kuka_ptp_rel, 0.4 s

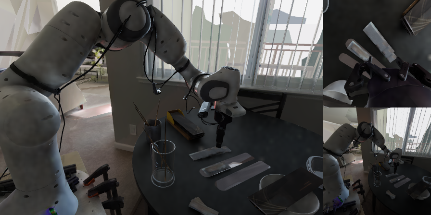R joints 15 45 -22 -95 24 136 37, 685 -45 76, 2 2 -100, 82 57 3, 89. Camera 52 -504 562, 51 76 -39, 83 -56 1

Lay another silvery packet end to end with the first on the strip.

PTP_REL {A1 0.07, A2 -5.79, A3 3.40, A4 -10.31, A5 -2.65, A6 5.98, A7 -13.69}
